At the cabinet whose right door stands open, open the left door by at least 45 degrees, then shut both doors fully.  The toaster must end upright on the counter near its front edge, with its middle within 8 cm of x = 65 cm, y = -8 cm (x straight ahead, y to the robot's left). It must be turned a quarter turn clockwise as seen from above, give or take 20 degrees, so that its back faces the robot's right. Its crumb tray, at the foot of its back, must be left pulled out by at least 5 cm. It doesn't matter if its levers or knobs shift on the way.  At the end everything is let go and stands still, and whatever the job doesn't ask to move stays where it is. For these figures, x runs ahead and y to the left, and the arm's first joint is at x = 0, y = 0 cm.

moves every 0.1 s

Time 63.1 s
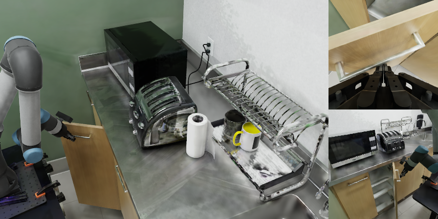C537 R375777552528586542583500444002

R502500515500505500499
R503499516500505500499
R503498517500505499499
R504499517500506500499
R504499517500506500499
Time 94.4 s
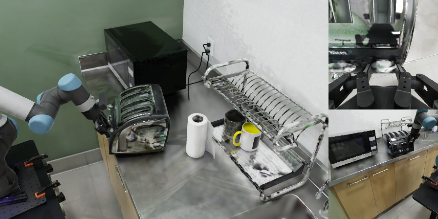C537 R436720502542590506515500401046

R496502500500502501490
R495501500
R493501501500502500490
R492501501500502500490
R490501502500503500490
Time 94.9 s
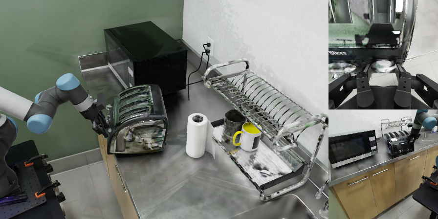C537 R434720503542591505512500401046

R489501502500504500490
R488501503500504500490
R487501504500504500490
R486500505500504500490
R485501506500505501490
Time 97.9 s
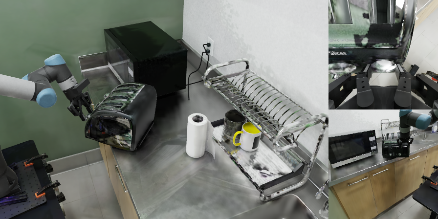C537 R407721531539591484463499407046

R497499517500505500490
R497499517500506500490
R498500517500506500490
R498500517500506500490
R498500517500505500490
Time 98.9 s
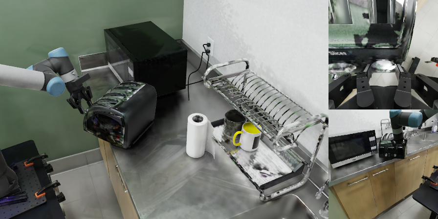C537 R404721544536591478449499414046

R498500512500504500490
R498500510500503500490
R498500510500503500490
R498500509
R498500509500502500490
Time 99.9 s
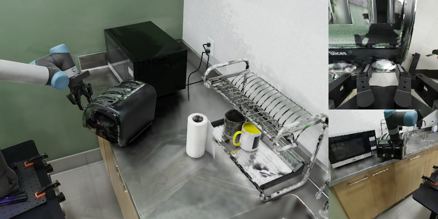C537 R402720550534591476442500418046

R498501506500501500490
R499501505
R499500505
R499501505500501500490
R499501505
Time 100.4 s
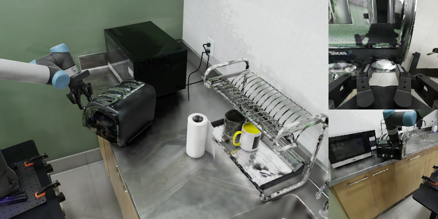C537 R402721551534591475441500419046

R499502505
R499501504
R499502505499501501490
R499501504
R499502503
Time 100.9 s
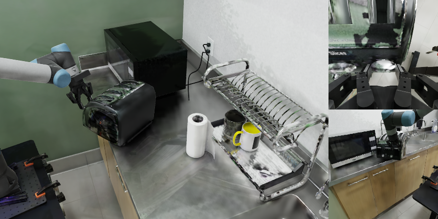C537 R401721553533591474440500420046

R500503501
R500504501
R500504501
R500504501
R500503501
R500503501
R500503501
R500503501
R500503500
R501502500
R501502500
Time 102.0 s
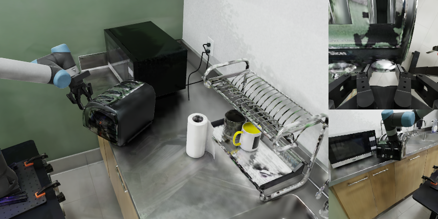C537 R401722553533591474440499420046

hold
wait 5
R501502501500500500514
R500502501500500500512
R500502501500500500512
R500502500500500500505
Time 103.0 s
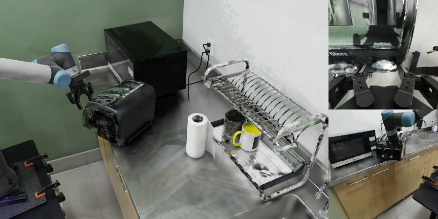C537 R401722553534591474440500420059

R497498502
R493495504
R490492506
R490491507
R490489507
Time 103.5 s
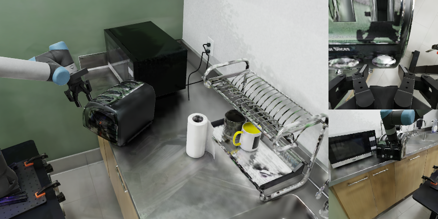C537 R399719555534591474440500420058

R489489508
R492492505
R495497503
R498499500
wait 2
R503501508501500499500
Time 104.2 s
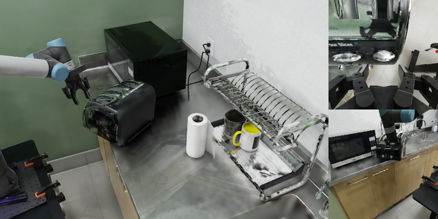C537 R396717557534591475440500420058

R511505529506499496500
R521509555511498492500
R524513571515498491500
R521513569514498491500
R513510550510499494500
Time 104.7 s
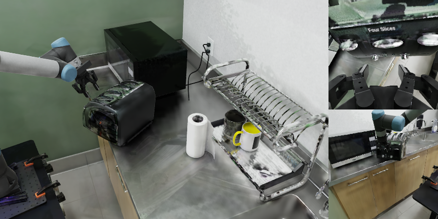C537 R405720581545589491443521421058

R506506524505499497500
R501503507
R499502500
hold
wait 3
R507513500
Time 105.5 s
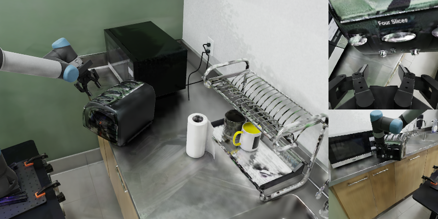C537 R406722585546588495444525421058

R521539499
R532562496
R529559494
R515533495
R504510498
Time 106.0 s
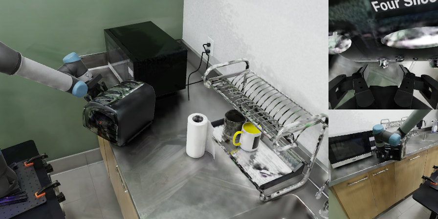C537 R416740584546588495444525421058

hold
hold
hold
R500501499500501500460
R500501499500501500460
R500501499500501500460
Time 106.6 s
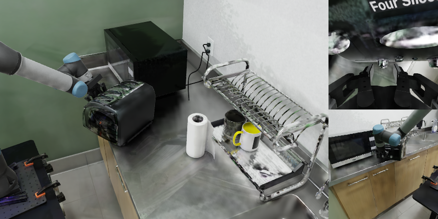C537 R416740584546588494443525421032

R500501500499500501460
R500501500500500501475
R500501500500500500477
R500501500500500500477
R500501500500500500477
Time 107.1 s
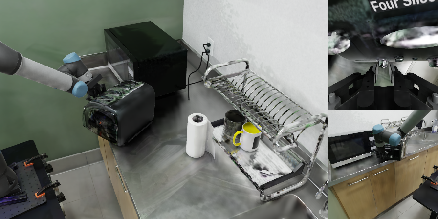C537 R416740584546589494443524421023

hold
hold
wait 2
R500499500
R500498500
hold
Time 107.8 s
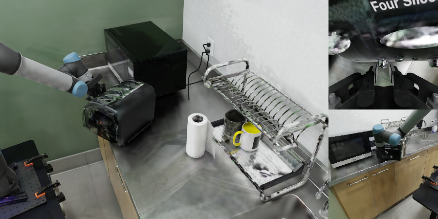C537 R415740584546589494443524421023

R500498500
R500496500
R500495500
R501495500
R501495500
R502495500
R502495500
R502495500
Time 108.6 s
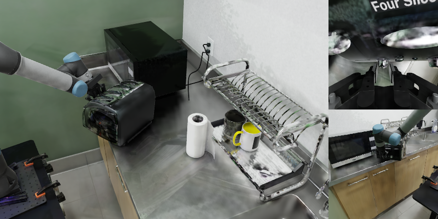C537 R415740584545589494443523421023

R502496500
R502496500
R501497501
R501498501
R501498501
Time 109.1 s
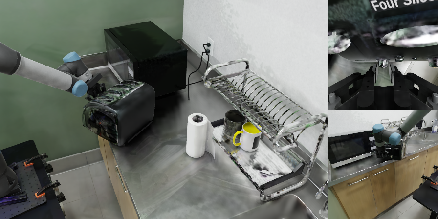C537 R415739584546589494443524421023

hold
R501499500
R502500499
R503500498
R503500496
R504501495
R505501493499501500490
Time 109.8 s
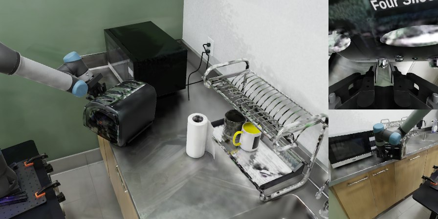C537 R417739583546589495443525421023

R507502492
R508503491
R509503491500502500490
R509503491
R509503490499502501490
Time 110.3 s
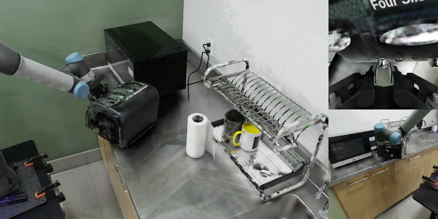C537 R420738580546588494442525422023

R510504490499502501490
R510504491
R510504492500502500490
R510504492499502501490
R511504492499503501490
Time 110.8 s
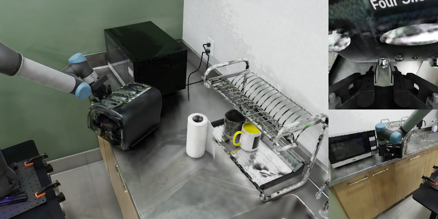C537 R424738578546589493440525424023

R511504492
R511504492499503500490
R511504492
R511504492499503500490
R511504492
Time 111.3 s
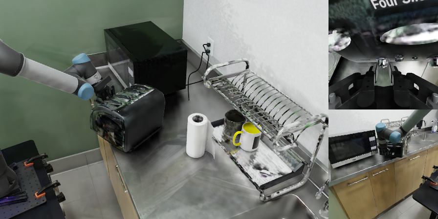C537 R429738575546588491438525426022

R511504492500503501490
R511504492
R511504493500503501490
R511505493499503501490
R512505493499503500490
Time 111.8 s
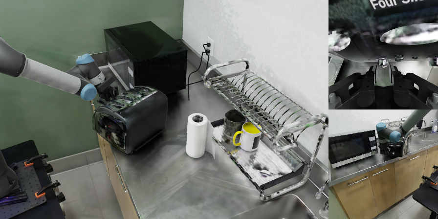C537 R434738573545589490435525428022

R512505492499503500490
R511504493499503500490
R511504493499503501490
R511504493499503501490
R512505492499503501490
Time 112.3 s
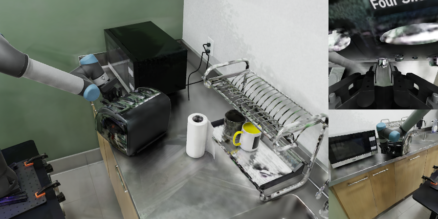C537 R438738571545589488432525431022

R512504493499504501490
R512505493499504501490
R512504494499504501490
R512505494499504500490
R512504494499504500490
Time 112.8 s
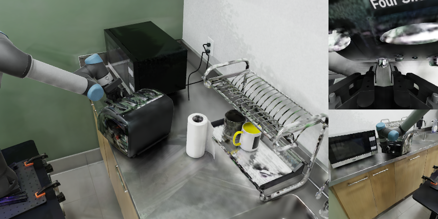C537 R443738570544588485429525434022

R512505494499504500490
R512504495499504501490
R512505495499504501490
R512505495499504501490
R512505495499504501490
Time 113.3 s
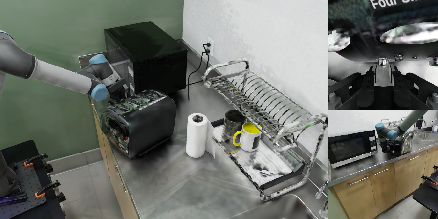C537 R448738569543589483425525438022

R512504496499504501490
R512504496499505501490
R512505496499505500490
R512505497499505500490
R512505497499504501490
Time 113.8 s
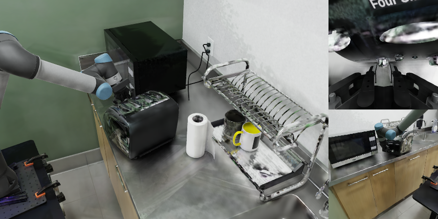C537 R454738569542588480422525443022

R508505497499503501490
R507505497500503501490
R507505498500503501490
R507505498499503501490
R507505498
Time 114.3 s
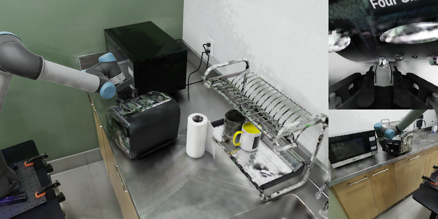C537 R457738569541589479419525446022

R506505498499503501490
R507505499500503501490
R504505499
R504505499
R504505499499502501490
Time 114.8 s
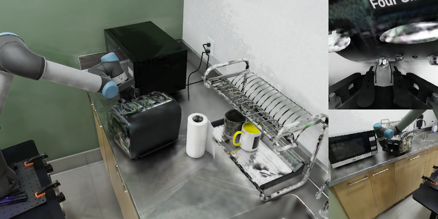C537 R459738569541589478418525449022

R505505499
R505504500
R504504500500502500490
R503504500
R502505500
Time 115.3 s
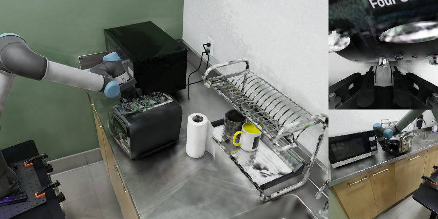C537 R461738569540588476416525451022

R502505500
R502505500
R502505500499501501490
R502505501
R502505501
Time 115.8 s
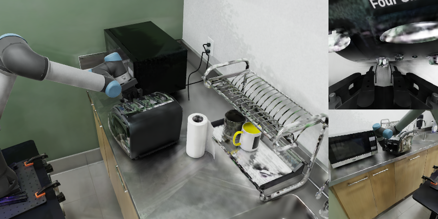C537 R462739569540588476416524452022

R501505501
R501505501
R500505502
R500506503
R500506503
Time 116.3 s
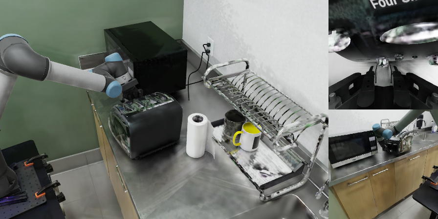C537 R463739569540588475416524452022

R499506504
R499504503
R499504503
R499503503
R498503503
R498502503
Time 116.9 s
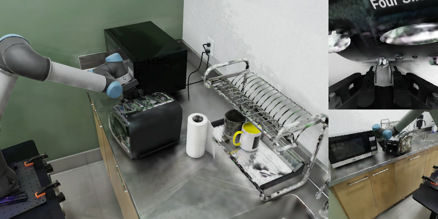C537 R463740570540588475416524452022

R498502503
R498502502
R498502502
R498502502
R498502502
R498502502
R498502502
R498502502
R498502502
R498502502501500501521
R498502502501500501521
R498502503500500501521
R498502502500500500512
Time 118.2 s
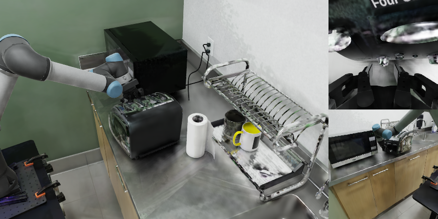C537 R463740570539589475416524452042

R496498502
R494495502
R493490504
R492488505
R494492504
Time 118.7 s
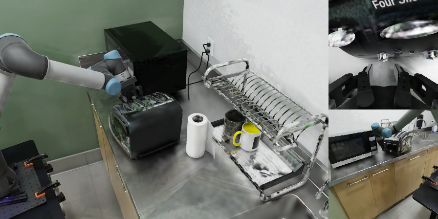C537 R461737572539589476416524452042

R497496501
hold
hold
R499494499
R499477498500500503500
R497454496500499505500
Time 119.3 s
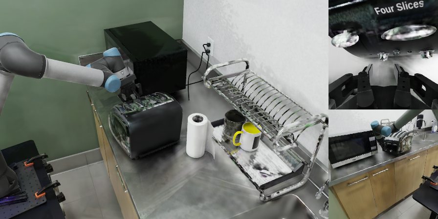C537 R460732572538589476415523452042

R493433493501498506500
R488422489502498506500
R483418486502498507500
R480423484502498507500
R480436485502498506500
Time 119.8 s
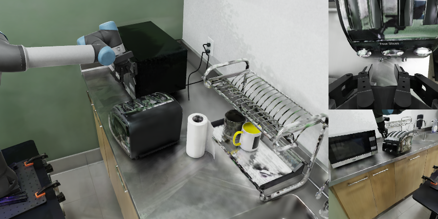C537 R453698567529593479415515450042

R486459489501499504500
R494481494
R499496498
hold
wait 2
R503500493500500501500
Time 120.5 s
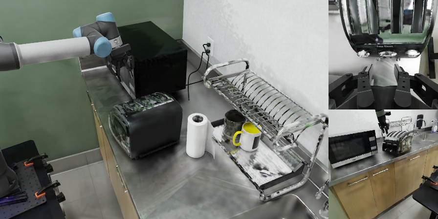C537 R451690565527594480415513449042

R510500476501500505500
R520500453503500510500
R527500430505499514500
R530498412508499517500
R527495400511499517500
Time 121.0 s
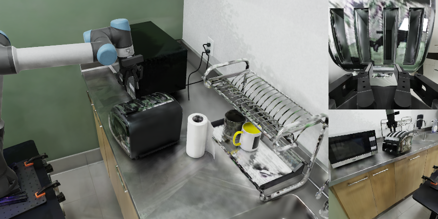C537 R461690538509599487414501449042

R522491394515499516500
R516487394517499513500
R510484399519500510500
R504483409519501507500
R500484423517501504500
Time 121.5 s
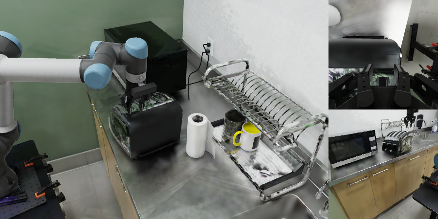C537 R467684493491599515414500448042

R498486441513501501500
R498490463508501500500
R498495484504501499500
R499499496
hold
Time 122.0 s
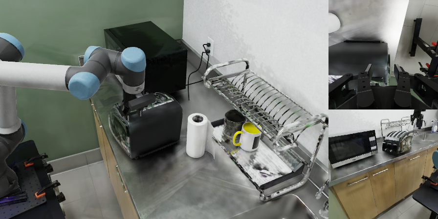C537 R467681481492597525414505450042

hold
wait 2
R502514499501500501500
R507550498502499502500
R510595497504499503500
R504629498505499504500
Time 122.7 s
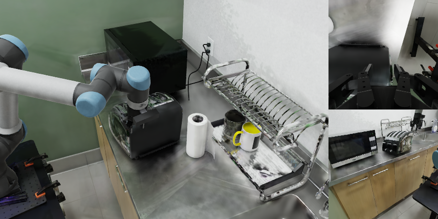C537 R469702480490596527414505449042

R491636500506500504500
R481619503506500504500
R481581503504500502500
R489538502
R496512501
